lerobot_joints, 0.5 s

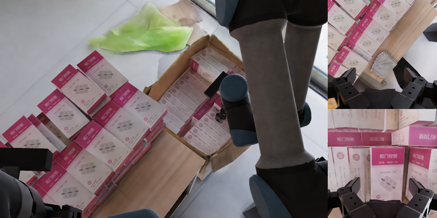R joints -209 -20 136 -214 -101 -36, 356 -348 251, 3 -23 -97, 10 -97 23, 85. L joints -204 -117 116 -88 -90 18, 324 251 820, -3 1 -100, -67 -74 1, 85. Camera 157 132 1462, 27 -23 -94, -65 -76 0
{"right_j1.pos": -209.3, "right_j2.pos": -19.8, "right_j3.pos": 136.0, "right_j4.pos": -214.1, "right_j5.pos": -100.8, "right_j6.pos": -35.9, "right_grip.pos": 100, "left_j1.pos": -204.1, "left_j2.pos": -116.6, "left_j3.pos": 116.2, "left_j4.pos": -88.0, "left_j5.pos": -90.2, "left_j6.pos": 18.0, "left_grip.pos": 100}

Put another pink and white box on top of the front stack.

{"right_j1.pos": -210.5, "right_j2.pos": -17.2, "right_j3.pos": 134.1, "right_j4.pos": -215.0, "right_j5.pos": -100.6, "right_j6.pos": -37.1, "right_grip.pos": 100, "left_j1.pos": -204.1, "left_j2.pos": -116.6, "left_j3.pos": 116.2, "left_j4.pos": -88.0, "left_j5.pos": -90.2, "left_j6.pos": 18.0, "left_grip.pos": 100}
